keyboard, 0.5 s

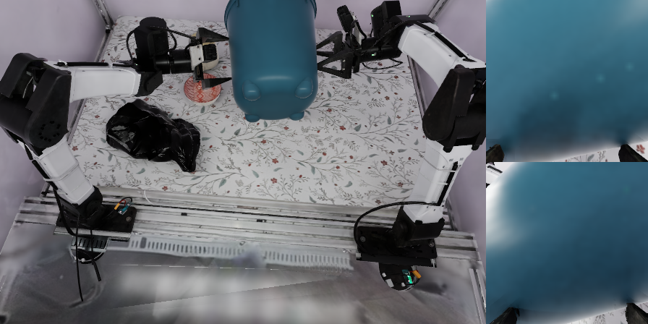R 205 542 550, -98 19 -3, 5 37 93, 94. L -35 551 551, 96 14 22, 10 58 -81, 94. Camera 768, 1 91 42, 100 -2 0

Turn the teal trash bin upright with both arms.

R> d15 r6 w39 i21 q1 j1 L> d27 f1 w30 i22 e1 l1
